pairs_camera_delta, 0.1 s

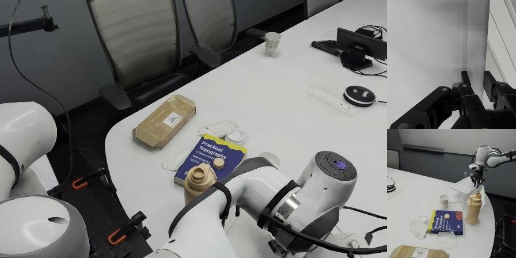R 233 303 731, -1 71 70, -92 27 -28, 23. Camera 888, 0 -71 -70

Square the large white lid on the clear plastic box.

position x=-8 y=+2 z=-3 rotation rx=+0.0 ry=-2.2 rz=-2.3 grip=-23
